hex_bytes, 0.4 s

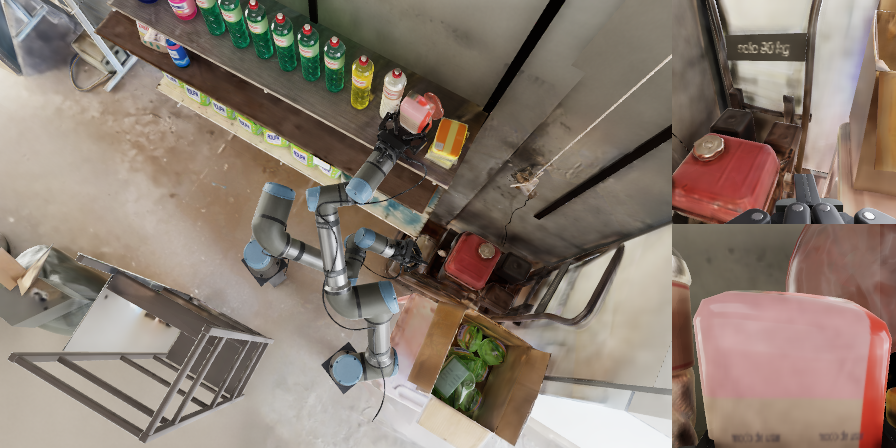R 248 1245 687, 61 -8 79, 79 2 -61, 87. L 359 1798 325, 85 47 -25, -28 -1 -96, 0. Camera 2099, 0 96 26, 100 0 0

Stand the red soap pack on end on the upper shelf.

7E28027FD800800800000800800800800800800FFF
